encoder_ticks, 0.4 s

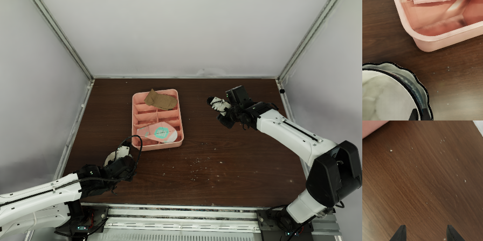R joints 29 105 79 -32 0 -29, 411 -177 133, 48 26 -84, 77 -58 27, 45. L joints -56 70 34 -32 -25 -40, 197 228 76, 54 -6 -84, -18 -98 -4, 6. Camera 2 -19 820, 48 3 -88, 2 -100 -2
2375,3239,2952,1688,2047,1722,45,1406,2845,2438,1687,1763,1587,6

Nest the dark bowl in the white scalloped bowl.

2375,3239,2952,1688,2047,1722,46,1404,2850,2428,1684,1751,1590,0
